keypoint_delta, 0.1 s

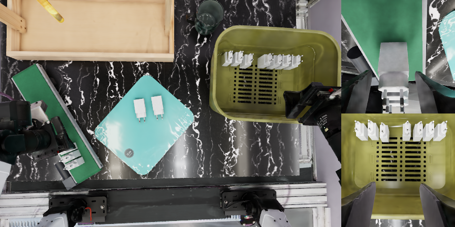R 333 466 54, 2 63 77, 100 0 -3, 56. L -317 641 -101, 2 100 -4, 93 0 38, 56. Camera 741, 4 100 1, 100 -4 0

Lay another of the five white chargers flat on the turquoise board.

R500500500505500500496500500 L502515501505500492496498490
